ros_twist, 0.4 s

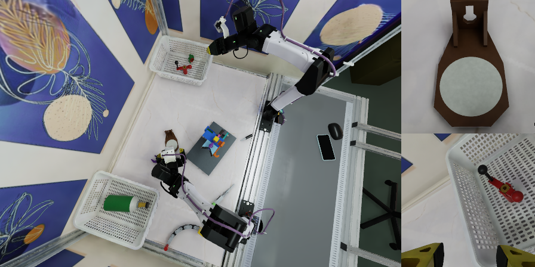R 424 -425 257, 84 12 -53, -23 -81 -54, 34. L 475 87 51, 42 -67 -61, -86 -52 -2, 93. Camera 293 115 847, 8 -22 -97, -95 -31 -1

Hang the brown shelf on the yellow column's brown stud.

right_twist: {linear: {x: 0.066, y: -0.049, z: -0.082}, angular: {x: -0.24, y: 0.16, z: -0.02}}
right_gripper: {position: 0.034}
left_twist: {linear: {x: 0.000, y: 0.000, z: 0.000}, angular: {x: 0.00, y: 0.00, z: 0.00}}
left_gripper: {position: 0.093}
